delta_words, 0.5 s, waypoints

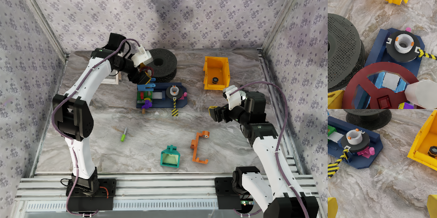R 219 758 452, -42 53 73, 87 1 50, 77. L -89 741 606, 66 70 26, 36 1 -93, 63. Camera 947, -1 87 49, 100 1 0

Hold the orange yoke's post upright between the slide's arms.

R left 3 down 67 near 35 ccw 23 close 18 L left 7 up 5 near 1 tipaway 0 open 24
